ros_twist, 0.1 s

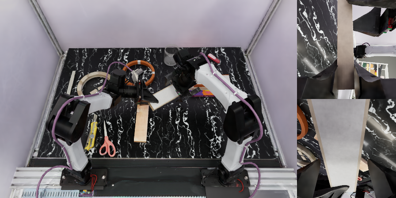R 352 -90 156, 27 11 -96, -79 -54 -29, 86. L 305 -4 152, 9 -96 -25, -17 -26 95, 22. Camera -174 7 949, 52 2 -85, 1 -100 -2

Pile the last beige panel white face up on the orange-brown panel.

right_twist: {linear: {x: 0.002, y: 0.003, z: -0.014}, angular: {x: 0.00, y: 0.00, z: 0.00}}
right_gripper: {position: 0.087}
left_twist: {linear: {x: 0.000, y: 0.000, z: 0.000}, angular: {x: 0.00, y: 0.00, z: 0.00}}
left_gripper: {position: 0.000}
